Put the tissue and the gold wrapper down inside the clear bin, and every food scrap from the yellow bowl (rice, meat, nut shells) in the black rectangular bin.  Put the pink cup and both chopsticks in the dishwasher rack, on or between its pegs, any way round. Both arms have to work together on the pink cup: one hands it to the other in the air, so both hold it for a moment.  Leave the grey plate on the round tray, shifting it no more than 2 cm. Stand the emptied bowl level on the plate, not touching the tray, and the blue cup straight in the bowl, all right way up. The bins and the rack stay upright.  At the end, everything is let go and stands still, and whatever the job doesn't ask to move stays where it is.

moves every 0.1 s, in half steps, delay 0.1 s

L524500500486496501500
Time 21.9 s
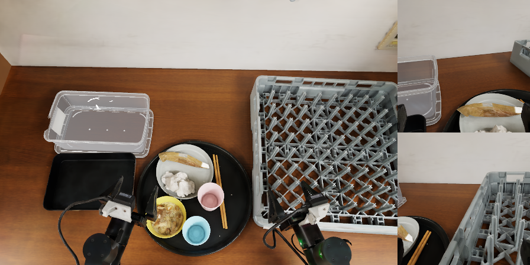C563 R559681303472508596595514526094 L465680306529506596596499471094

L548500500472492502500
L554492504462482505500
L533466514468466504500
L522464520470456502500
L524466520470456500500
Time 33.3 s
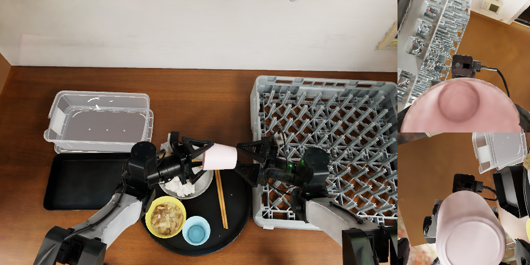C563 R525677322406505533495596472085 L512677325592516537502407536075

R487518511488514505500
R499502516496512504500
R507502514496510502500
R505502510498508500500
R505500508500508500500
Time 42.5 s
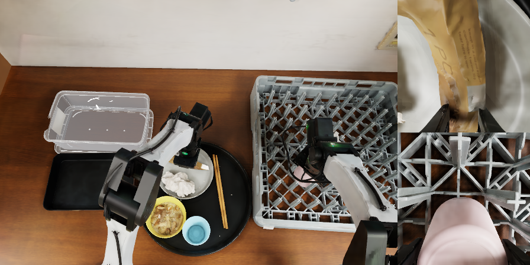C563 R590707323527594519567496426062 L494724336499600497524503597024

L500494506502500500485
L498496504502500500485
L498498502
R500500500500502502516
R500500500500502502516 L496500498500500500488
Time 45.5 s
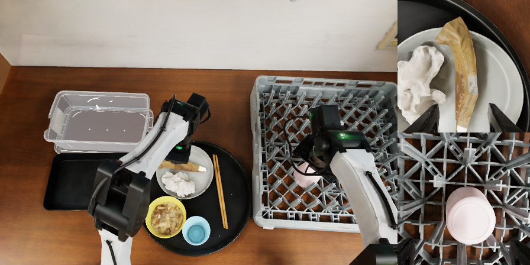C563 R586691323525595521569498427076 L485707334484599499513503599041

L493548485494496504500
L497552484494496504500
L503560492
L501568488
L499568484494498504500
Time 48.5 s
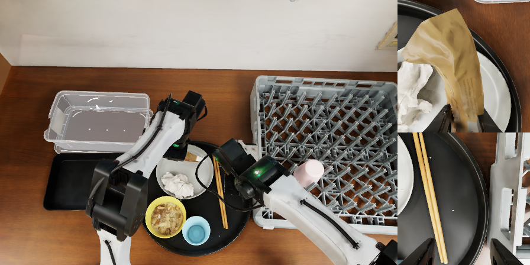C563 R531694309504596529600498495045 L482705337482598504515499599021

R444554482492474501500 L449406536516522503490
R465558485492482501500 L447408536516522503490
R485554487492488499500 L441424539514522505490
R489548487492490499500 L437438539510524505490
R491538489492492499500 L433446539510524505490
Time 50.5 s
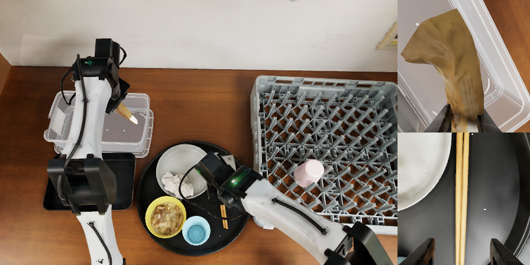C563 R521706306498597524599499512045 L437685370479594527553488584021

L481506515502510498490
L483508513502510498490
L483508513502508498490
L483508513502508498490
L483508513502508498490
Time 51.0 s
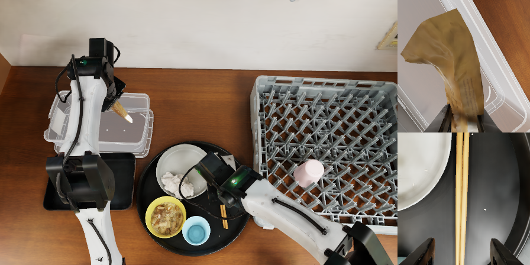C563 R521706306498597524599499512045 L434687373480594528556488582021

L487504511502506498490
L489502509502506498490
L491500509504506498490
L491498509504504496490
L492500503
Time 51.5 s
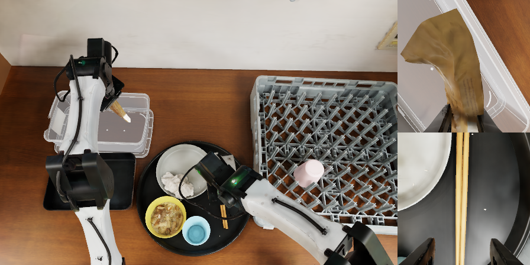C563 R521706306498597524599499512045 L432688374480594529558487580021

L494502500
L496500500
L496500500
L496500500
hold
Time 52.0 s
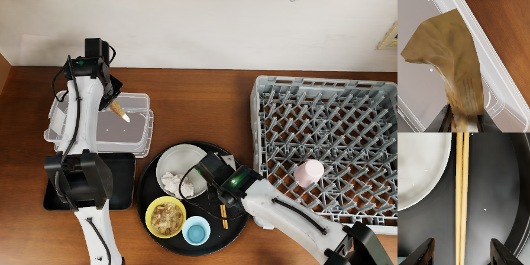C563 R521706306498597524599499512045 L432688374481594529558487580021

hold
hold
hold
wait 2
R498526500 L498526494
R494550500500502500500 L497554488498500502490
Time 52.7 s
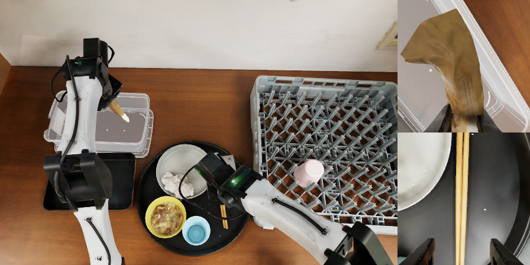C563 R520706307497597525599500512045 L431688375482593531559485579021

R504574494 L498576476492500501490
R509582489496504494500 L498564476
R509570489498504496500 L499552484
R507560491 L499554482498500502490
R507546491 L499544482
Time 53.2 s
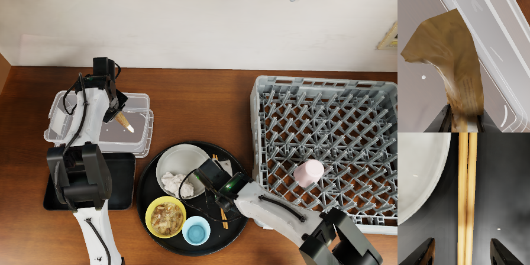C563 R520719307497597526599500511045 L431708374483595528559487580021

R507538491 L497542484
R507534491 L497548484
R508524493 L497544482
R508514493 L497540484
R507510491 L497534486
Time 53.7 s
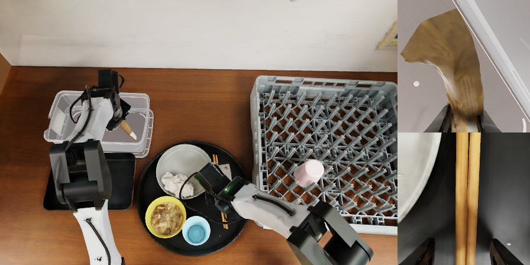C563 R520725307497597526599500511045 L432717374483594529559486579021

R507510491 L497534484494500502490
R507510491498502496460 L497530482492500501522
R507510491498502496460 L497526482492498501522
R507510489496500496479 L497522484492498501515
R507510491496500496488 L499520484492498501500
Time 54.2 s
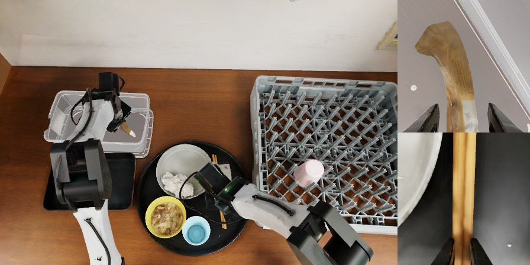C563 R520725308497596526599501510014 L431719374483594530559486579041

R507510491498500496488 L499520484492500501500
R507510491498500496488 L499520486494498500500
R507510491 L497488490496498502500
R507510491 L498454498500498502500
R507510491 L497430508
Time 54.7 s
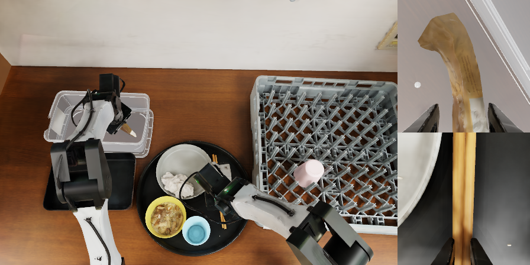C563 R520725308497596527600500510014 L432721371483595526559489580041

R504480502500500500490 L494388529516498503500
R501450512504502506490 L495358539522498504500
R503422514506502506490 L508350527520500502500
R499398518509502509490 L523346518520502502500
R497380534513502515490 L540372493512502501500
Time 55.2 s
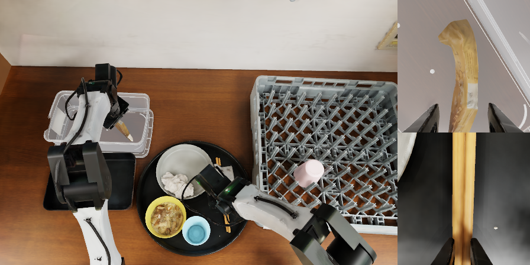C563 R523723304502598522599495510014 L431710370483596522559492580041

R500370550517504519490 L552400470506500500500
R496394548517502519490 L549426480506500500500
R504402548517502517490 L554432476506500500540
R516402547513500513490 L557436462502498498540
R528390554515502513490 L566434451500498498529
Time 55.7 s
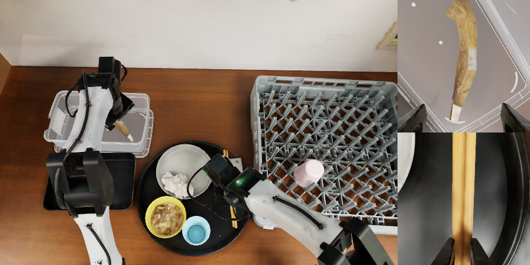C563 R528711307503597523600496506014 L438700364484597518560495580071

R529382560517502517490 L572434446502498498511
R531386558517500517490 L572446442500498496505
R534390556517500515490 L570456439498496496500
R538402555515498511490 L570466439498496496500
R542410555513498511490 L571472438498496494500
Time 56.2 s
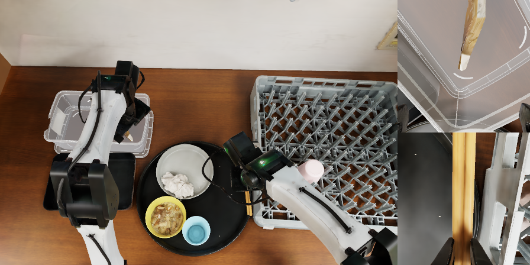C563 R538699313504597522600496500014 L450695352486598510560501580091

R546412557513498511490 L573476436498496494500
R550412556515498511490 L573476436497496492500
R552420556515498509490 L573478434497496492500
R556428556513498509490 L573478434497496490500
R560446554511498507490 L573480434497496490500
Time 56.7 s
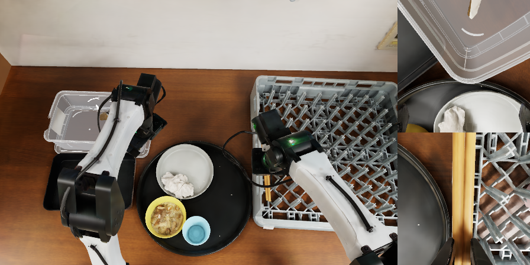C563 R551689321504597522600496495014 L463696340487599503560506580091

R562462553511498507490 L573480434497496490500
R562484547508498505490 L573482432497496490500
R560496548508496505490 L571482434497496490500
R537488541510494505490 L552480452499496490500
R521490533510494505490 L549482458501496490500
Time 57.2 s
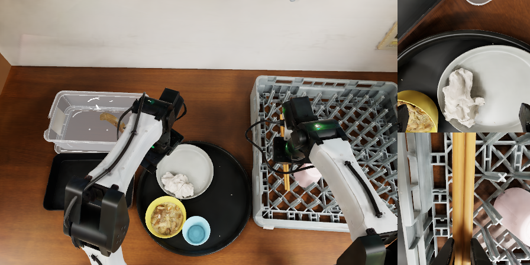C563 R566691327505598520600496491014 L475697328491599496560509580091

R510488527513494507490 L547482460501494492500
R510492525511494507490 L549482460499496492500
R509492517508496505490 L538480471501496492500
R505490516508496505490 L524490478500496494500
R503486516508496505490 L519496483
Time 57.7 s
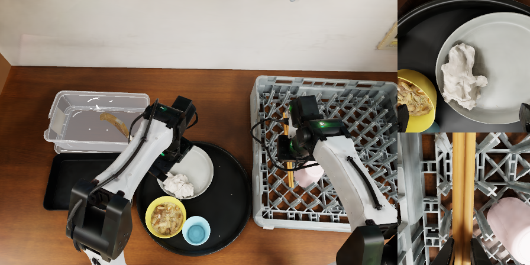C563 R568694330505598521600497492014 L482698323493600493558510581091

R505486518508496505490 L519500485500500498500
R505486518508496505490 L519502485498500498500
R503484516508498505490 L519502489
R503484516508498505490 L519506489
R503484516510498505490 L519512489498500498500
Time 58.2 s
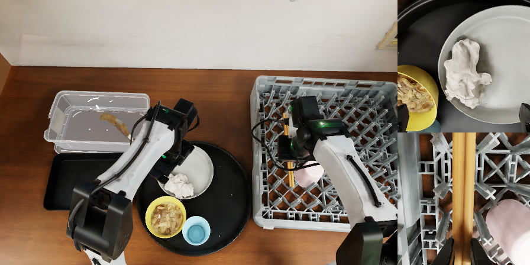C563 R569695330505598521600497493014 L482699321493599491557511581091

R503484516510498505490 L519510490
R503482514508498503490 L517508491
R501478514508498503490 L517508491498500498500
R501478516508498505490 L517504491
R501476516510498505490 L515504493
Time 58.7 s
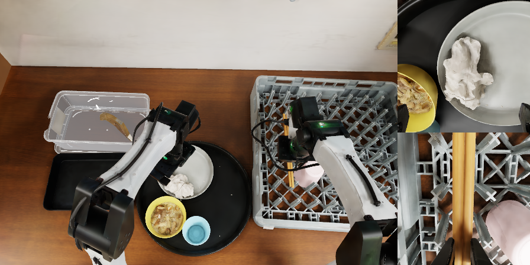C563 R569696331505598521600497493014 L483701320493599490557513581091

R501476514508498505490 L515502493
R499478514508498503490 L515500493
R497478512508498501490 L515500493
R499480510508498501490 L515500493
R498484506506500500490 L512500495
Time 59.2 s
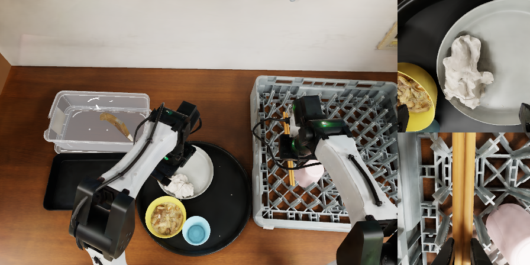C563 R569695332503597522600499494014 L484701320493599489557513581091

R500486504 L506500496
R500488502
R500492500
hold
hold
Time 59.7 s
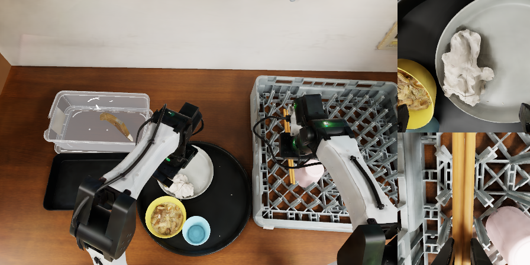C563 R569693333502597525600499494014 L485702319493599489557513581091

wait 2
R502526498496500500490 L506510494502498498500
R504550498492500501490 L513522485506494498500
R502566500482500501490 L509544483502494500500
R502584496468500502490 L503554488498494500500
R504594496462500503490 L498554494
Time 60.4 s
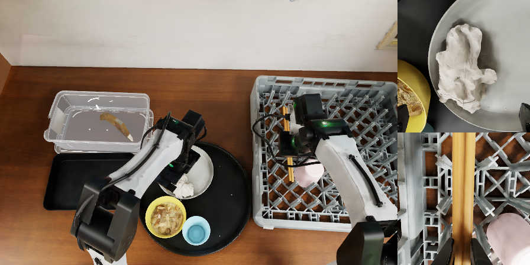C563 R569696334502597525600499494014 L487708318494599490556511582091

R504586498464500503490 L496554496
R502568496472500502490 L496548494
R502558494476500502490 L494540494
R503550482480498502490 L496524496
R502546476480498502490 L496514498
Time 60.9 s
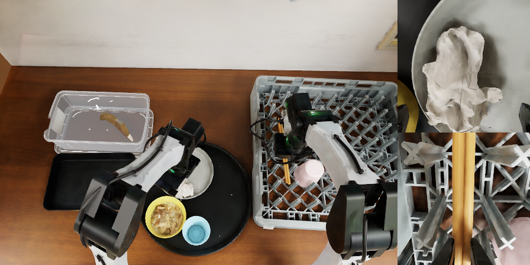C563 R569707335502600509600499493014 L487717317495599490555511583091

R504538474484498501490 L496508498
R502536476484500501490 L496508498
R502536478484500501514 L496508500
R504536478486500501510 L496508500
R504536478486500501507 L496506500
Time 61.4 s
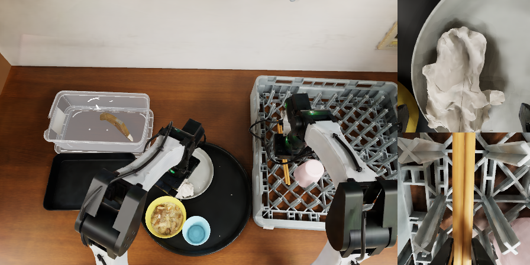C563 R569708335501600507600499493020 L487718317494599490555512583091

R504536478486500501500 L498504500
R502532478486500501500
R501522484490498501500
R501512488494498500500 L498500500500500500469
R501512490494500498500 L498500500500500500469
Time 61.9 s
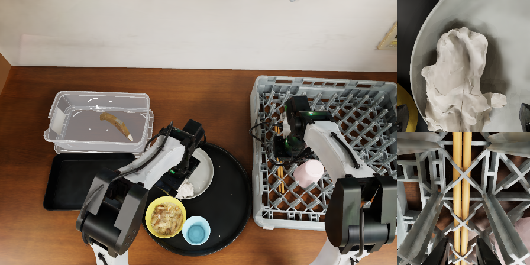C563 R570711333500600504600500493023 L487718317494599489555512583083

R501512490 L498500500500500500484
R501510490
R499510492
R499510492
R498486502500500500500 L500508500500502500490
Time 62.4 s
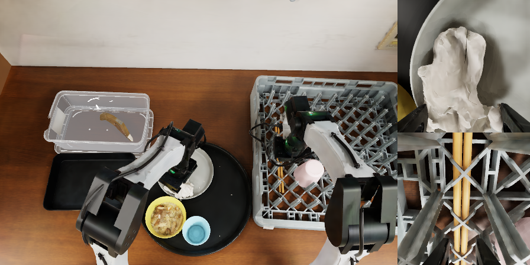C563 R570711333500600503600500494022 L487718317494599489555512583060

R499462512504500500500 L500518500500502500490
R499442512 L500516500500500500460
R498418526512500501500 L500512498500500502460
R496402528516500501500 L498516496498500502470
R497392534520500500500 L491520493494500504473
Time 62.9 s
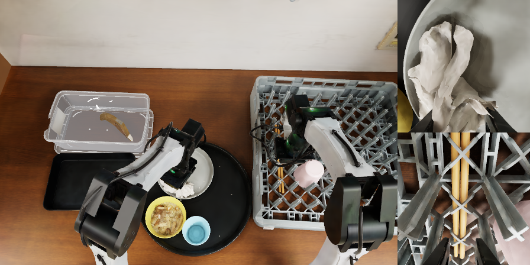C563 R570708329501600494600499494022 L487718318496600492555509583035

R497398538522500500500 L496492502500500502473
R497406534522500500500 L503464512504500500473
R496426530522500500500 L505462514
R496434530522500500500 L498438520508502499490
R496436528522500500500 L488416527510502499490
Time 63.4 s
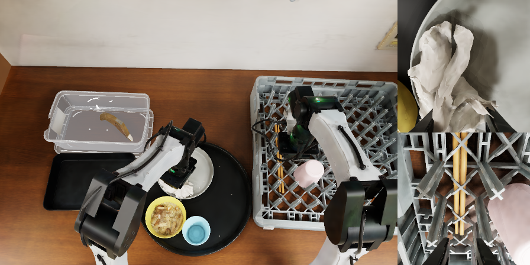C563 R570700329501600491600499494022 L487716317495599489555512583035

R496436530522500500500 L473404540516510499490
R496438530522500502500 L460398555524516498490
R498442532524500502500 L446402558526524500490
R496446532524500500500 L438408559524530504490
R496448532524500500500 L434412557525532508490
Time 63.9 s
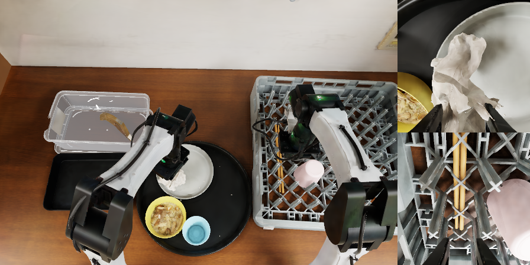C563 R570698328501600491600499494022 L481704321494600492560510580035

R496448532524500500500 L432412557525534508490
R496448532524500502500 L430410556525536508490
R498452526520500500500 L428408556525536510490
R497462514514500501500 L426418554521536512490
R499478508510500501500 L424428554519536513490
